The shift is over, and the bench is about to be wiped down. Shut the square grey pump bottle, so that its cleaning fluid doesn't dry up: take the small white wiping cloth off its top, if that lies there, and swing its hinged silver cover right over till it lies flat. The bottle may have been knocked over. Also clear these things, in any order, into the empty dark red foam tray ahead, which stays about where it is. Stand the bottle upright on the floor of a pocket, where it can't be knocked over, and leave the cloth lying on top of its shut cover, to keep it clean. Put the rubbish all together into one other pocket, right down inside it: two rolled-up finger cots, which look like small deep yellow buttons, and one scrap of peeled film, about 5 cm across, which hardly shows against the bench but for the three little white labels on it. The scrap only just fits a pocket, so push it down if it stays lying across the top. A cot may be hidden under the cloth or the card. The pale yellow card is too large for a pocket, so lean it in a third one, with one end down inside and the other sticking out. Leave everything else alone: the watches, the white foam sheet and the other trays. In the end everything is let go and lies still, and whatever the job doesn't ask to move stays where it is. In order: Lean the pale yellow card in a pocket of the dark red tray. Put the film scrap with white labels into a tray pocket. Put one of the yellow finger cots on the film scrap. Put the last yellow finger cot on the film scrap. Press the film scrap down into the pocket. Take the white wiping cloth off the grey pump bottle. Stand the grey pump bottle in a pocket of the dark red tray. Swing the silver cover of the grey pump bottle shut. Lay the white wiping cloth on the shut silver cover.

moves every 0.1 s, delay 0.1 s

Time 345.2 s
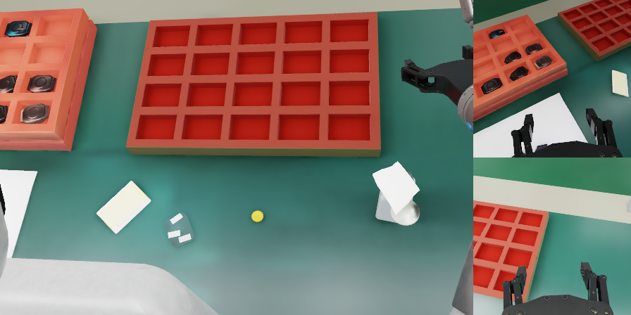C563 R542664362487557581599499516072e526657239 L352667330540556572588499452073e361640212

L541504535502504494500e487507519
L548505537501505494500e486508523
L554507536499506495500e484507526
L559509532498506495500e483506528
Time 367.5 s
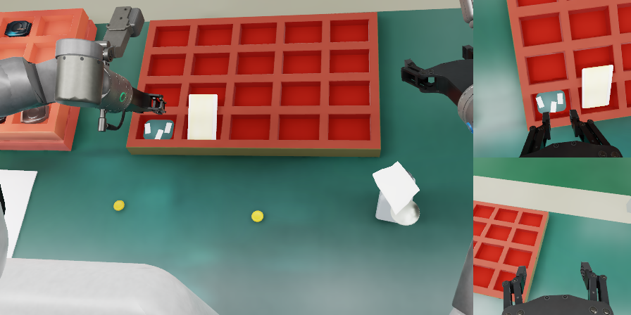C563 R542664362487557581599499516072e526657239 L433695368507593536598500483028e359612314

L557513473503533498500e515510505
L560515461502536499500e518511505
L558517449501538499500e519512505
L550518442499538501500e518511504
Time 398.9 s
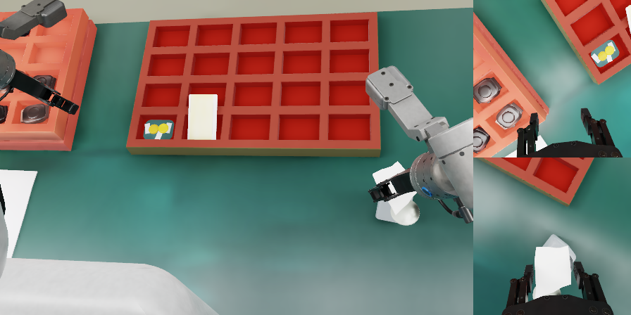C563 R526687326486594531590500543050e577591245 L395685370514597521582500443059e338590301

R499502499500500500493
R500502499500500500493
R500502499500500501493
R500495499
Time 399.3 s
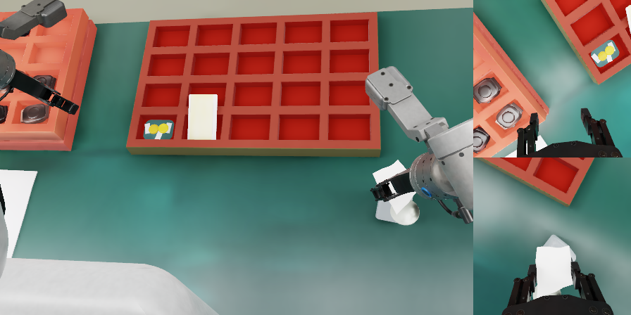C563 R526687326485594532590500543046e577590245 L395685370514597521582500443059e338590301

R501490499
R500469501500500500504
R500452502
R500465505
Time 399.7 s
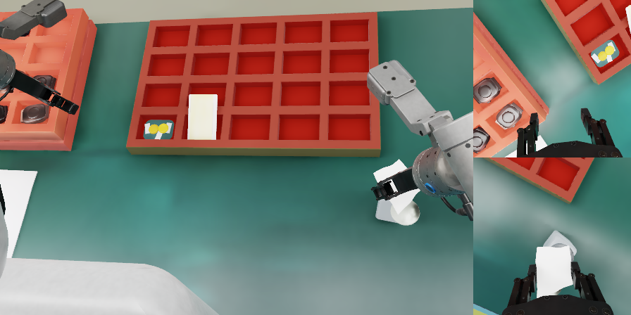C563 R526680324485594529590501543045e577589243 L395685370514597521582500443059e338590301

R500486505
R500498501
R501498501
R501498501
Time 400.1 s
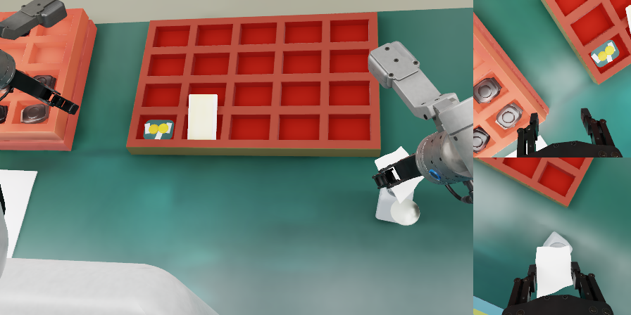C563 R526674325485594531590501543045e577587241 L395685370514597521582500443059e338590301

R501498501
hold
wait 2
R500500500500500500490
R497502502500500500504e500502503
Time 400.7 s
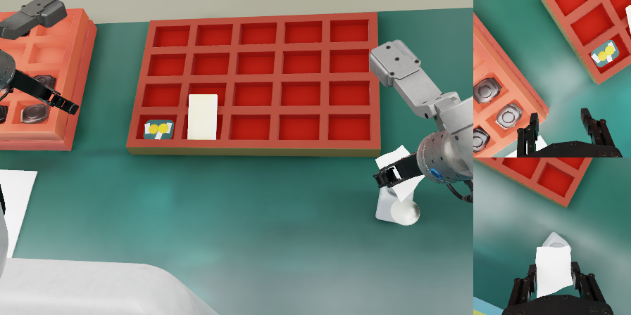C563 R526674325485594531590500543045e577587241 L395685370514597521582500443059e338590301

R489506508501498502500e500506510
R476513515502494506500e500511519
R466519519503490508500e498515528
R458524520504486508500e496516536
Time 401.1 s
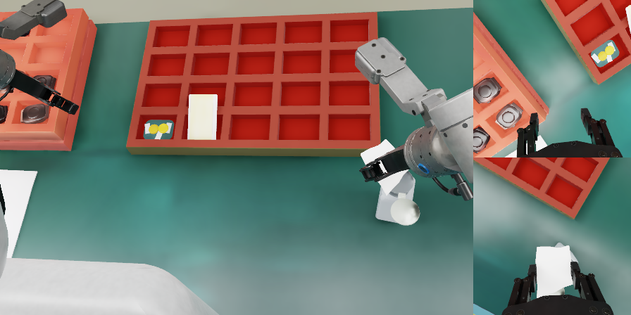C563 R520677330478592533587503549045e577590247 L395685370514597521582500443059e338590301

R453527519504482506500e493514544
R451530513503477504500e489511549
R453531507503473502500e485506551
R461533500502471499500e481501551
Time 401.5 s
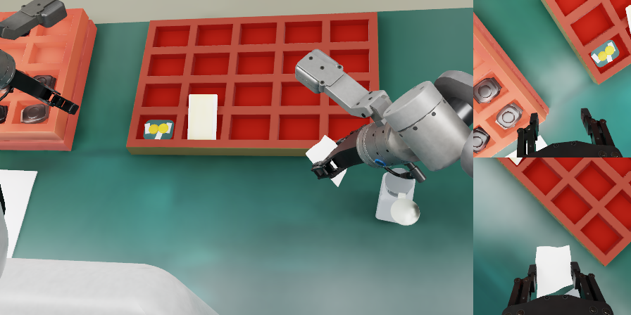C563 R503686337464588531572506569045e575595261 L395685370514597521582500443059e338590301

R474533494501469495500e478495549
R487532491501469492500e477491545
R500529490500471491500e477488538
R509524491500475490500e479487530
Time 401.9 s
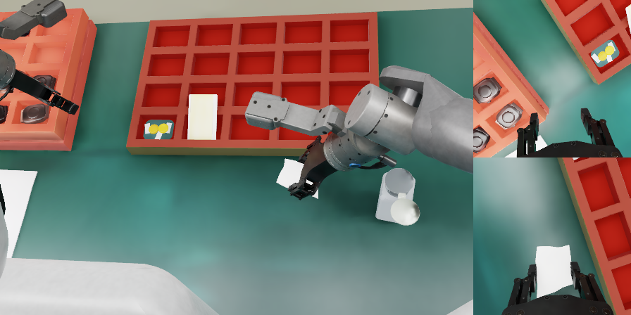C563 R491701335458590512531501595045e567593282 L395685370514597521582500443059e338590301

R514517495500482491500e483489522
R510509497499489494500e490493513
R506504500500496497500e495497506
R501502500
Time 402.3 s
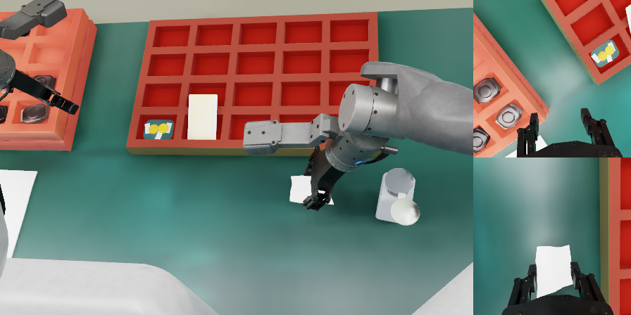C563 R494706332466594503509500600045e562590290 L395685370514597521582500443059e338590301

hold
hold
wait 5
R501514500
R501529499
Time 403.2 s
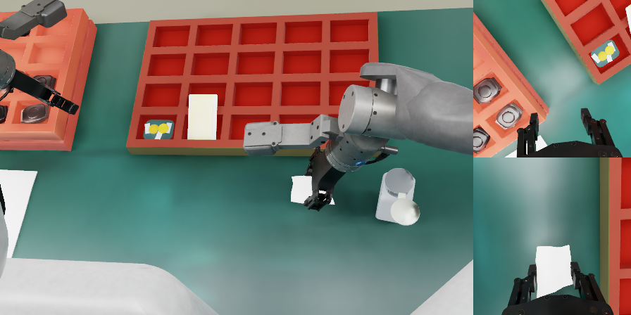C563 R494707333466594503508499600045e561590291 L395685370514597521582500443059e338590301

R503527497
R502517497e499516499
R501509501e502513496
R501505501
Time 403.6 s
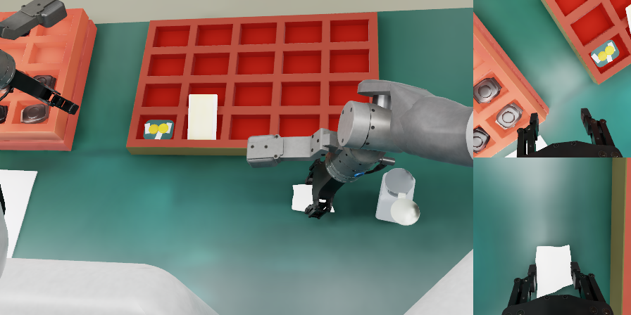C563 R494715332466594503507499600045e559595293 L395685370514597521582500443059e338590301

R502503501
R502502501
R502501501500500500519
R502500502500500500519
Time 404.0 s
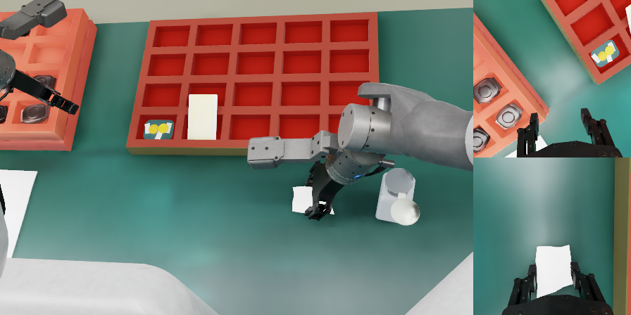C563 R494717332466594503508500600047e559597292 L395685370514597521582500443059e338590301

R501500501500500500513
hold
hold
hold
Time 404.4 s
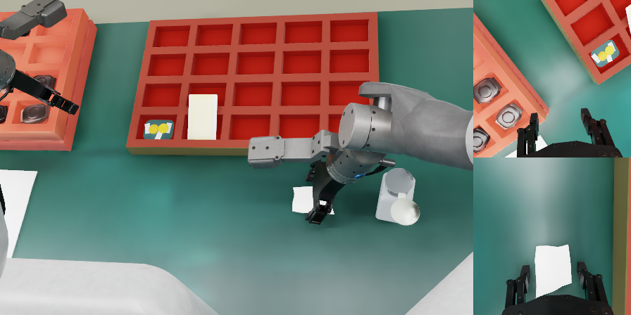C563 R495717332466594503508500600063e559597292 L395685370514597521582500443059e338590301

hold
R501495500
R501489500
R500482501
R499477501
R499466502500500500508
